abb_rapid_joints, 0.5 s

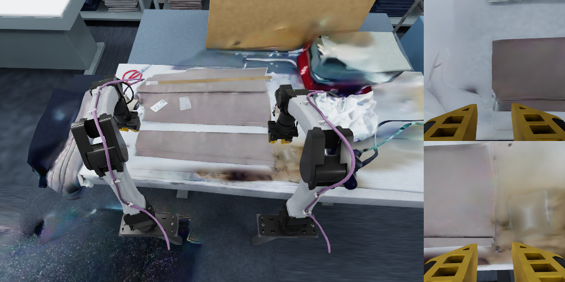R joints 3 103 77 -68 0 6, 305 -236 82, -7 -1 -100, -5 -100 1, 26. L joints 16 113 92 -69 0 19, 357 351 84, -1 0 -100, -5 -100 0, 26. Camera -118 7 880, 47 2 -88, 1 -100 -2
T_ROB_R: MoveAbsJ [2.9,102.6,76.6,-68.3,0.3,5.6], vmax, fine, tool0;
T_ROB_R: g_MoveTo 26.0;
T_ROB_L: MoveAbsJ [15.7,113.4,92.0,-69.3,-0.1,18.7], vmax, fine, tool0;
T_ROB_L: g_MoveTo 25.9;

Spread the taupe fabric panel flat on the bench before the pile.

T_ROB_R: MoveAbsJ [3.0,100.9,78.4,-68.3,0.4,5.2], vmax, fine, tool0;
T_ROB_R: g_MoveTo 26.2;
T_ROB_L: MoveAbsJ [15.8,111.4,92.2,-71.6,-0.2,19.3], vmax, fine, tool0;
T_ROB_L: g_MoveTo 25.7;
